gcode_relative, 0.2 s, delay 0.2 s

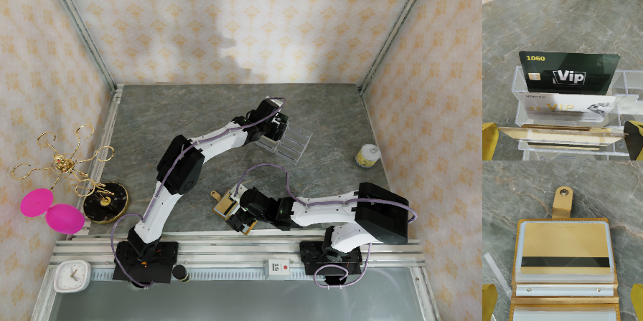R 144 4 47, 40 53 -75, 80 -60 -1, 93. L 458 -120 113, 65 -38 -66, -51 -86 -1, 84. Camera -189 15 960, 49 -2 -87, -1 -100 2

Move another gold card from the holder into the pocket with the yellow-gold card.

T1 G91 G1 X0.0 Y0.0 Z0.0 A0.0 B0.0 C0.0 S92.8
T2 G91 G1 X-1.4 Y-0.6 Z-5.3 A0.0 B0.0 C0.0 S73.8
